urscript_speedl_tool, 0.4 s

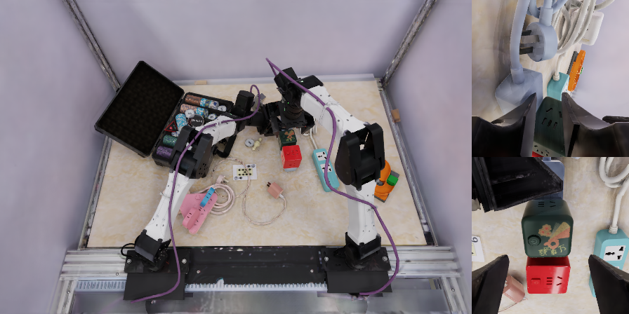R 153 859 585, -2 96 27, 99 -2 14, 86. L 142 935 648, 90 40 16, 40 -92 8, 25. Camera 982, -3 87 49, 100 4 0

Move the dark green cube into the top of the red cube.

speedl(in_tool([0.000, 0.000, -0.001, 0.00, 0.01, 0.00]), a=5) # right
rq_move(3) # right
speedl(in_tool([0.000, 0.000, 0.000, 0.00, 0.00, 0.00]), a=5) # left
rq_move(179) # left
